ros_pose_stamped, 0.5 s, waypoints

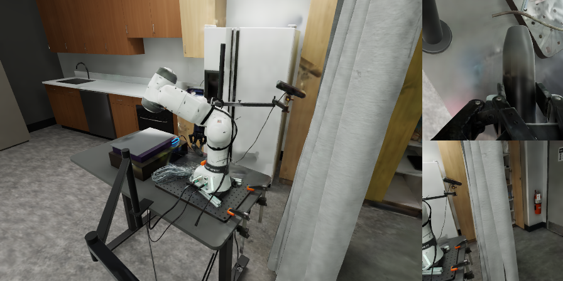R 223 312 57, -42 -20 -88, -82 50 28, 40. Camera -782 -490 727, 74 51 -43, 57 -82 0
pose: {position: {x: 0.2235, y: 0.3117, z: 0.0572}, orientation: {x: 0.500, y: -0.831, z: -0.024, w: 0.241}}
gripper: {position: 0.0396}

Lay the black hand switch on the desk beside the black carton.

pose: {position: {x: 0.2202, y: 0.3094, z: 0.0392}, orientation: {x: 0.500, y: -0.831, z: -0.020, w: 0.241}}
gripper: {position: 0.0000}
